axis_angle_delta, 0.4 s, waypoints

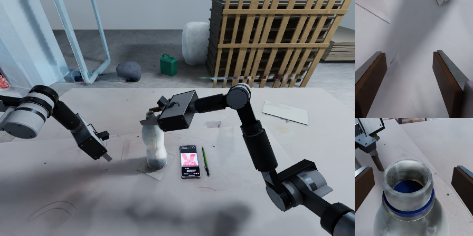R 578 96 261, 28 86 -42, 95 -31 0, 62. L 526 261 121, 17 -20 -96, -77 -64 0, 37. Base. Head 0 39. Camera 128 0 621, 77 0 -63, 0 -100 0

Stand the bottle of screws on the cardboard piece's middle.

right position: -1.1 -2.8 1.9; rotation: -0.59 0.62 0.52 0.3; gripper: 6.1
left position: 0.0 0.0 0.0; gripper: 3.6
base: 0.0 0.0 0.0
head: 0.0 -0.2
